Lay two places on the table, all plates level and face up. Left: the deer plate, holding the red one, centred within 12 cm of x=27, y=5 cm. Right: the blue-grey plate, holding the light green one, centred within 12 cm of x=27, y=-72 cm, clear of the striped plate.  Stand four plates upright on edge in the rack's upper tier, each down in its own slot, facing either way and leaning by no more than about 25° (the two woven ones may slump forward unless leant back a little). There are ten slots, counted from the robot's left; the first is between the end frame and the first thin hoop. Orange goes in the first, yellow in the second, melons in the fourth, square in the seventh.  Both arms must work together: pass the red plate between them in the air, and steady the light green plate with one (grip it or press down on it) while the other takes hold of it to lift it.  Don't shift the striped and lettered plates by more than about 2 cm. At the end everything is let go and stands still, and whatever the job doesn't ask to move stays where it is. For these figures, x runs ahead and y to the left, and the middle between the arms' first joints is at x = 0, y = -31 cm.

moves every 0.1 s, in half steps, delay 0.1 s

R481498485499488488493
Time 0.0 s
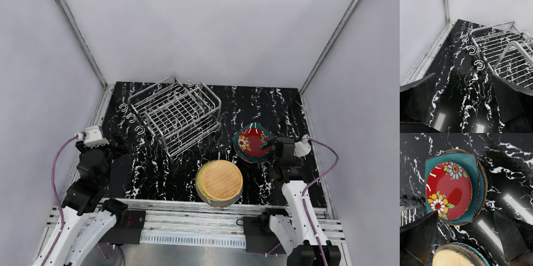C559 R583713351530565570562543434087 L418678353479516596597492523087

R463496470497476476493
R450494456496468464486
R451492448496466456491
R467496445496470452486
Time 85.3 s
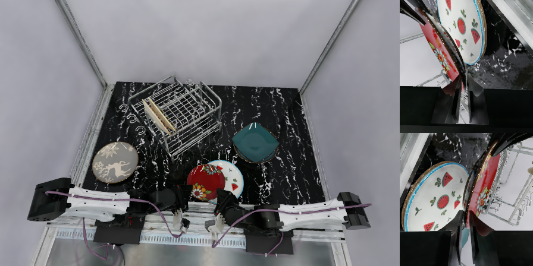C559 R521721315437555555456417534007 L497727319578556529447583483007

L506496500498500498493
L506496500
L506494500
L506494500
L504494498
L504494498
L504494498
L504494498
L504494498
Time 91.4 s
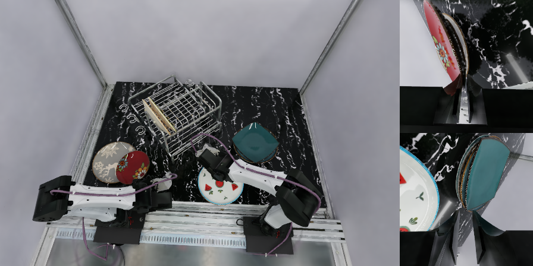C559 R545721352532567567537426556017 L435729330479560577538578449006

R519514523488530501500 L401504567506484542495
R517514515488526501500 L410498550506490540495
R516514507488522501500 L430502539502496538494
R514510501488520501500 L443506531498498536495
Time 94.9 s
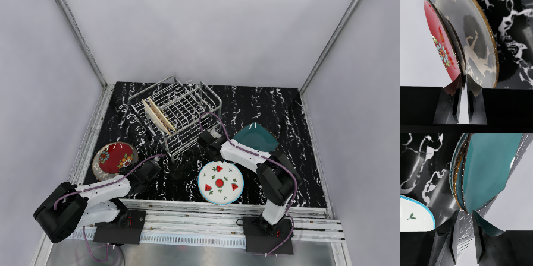C559 R550725360548573549555432548017 L414737345452557567531582452006

R513528517 L502522502
R519528515 L498528500504494506495
R519528511498500498500 L496530496506494506495
R518526507 L492532494506492506495
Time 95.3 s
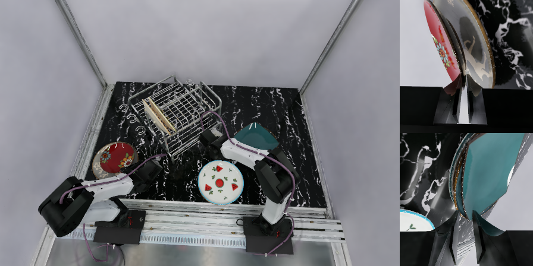C559 R551727363548572550557431545017 L415739346451556566531582453006

R514520503 L492530492506494506495
R510516498496498496500 L494524492508494504495
R508512494496496496500 L494524492508496504495
R508510494496498496500 L494524490506496506495
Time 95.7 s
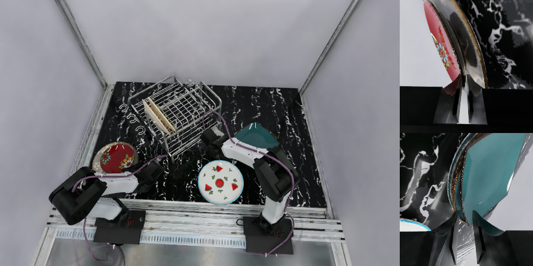C559 R552729365548572550558431544017 L414742346448555565531584455006

R510510492496498496500 L492518490506498506514
R510510492496498496500 L492512490504498504500
R508508492496498496500 L492504490504498502510
R506504496 L493508488
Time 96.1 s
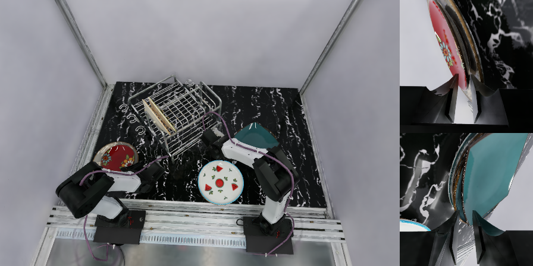C559 R552730364548572549557431545017 L414743347445551566529586458018

L493512486
L495512486
L495514486
L495514486
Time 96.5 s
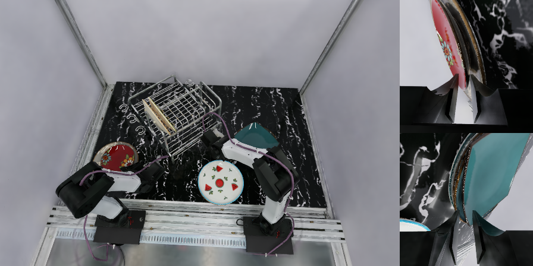C559 R553730364549572549556431546017 L414743347445550567529586459017

L495514486
L495514486
L497512488
L500508492
L502506496
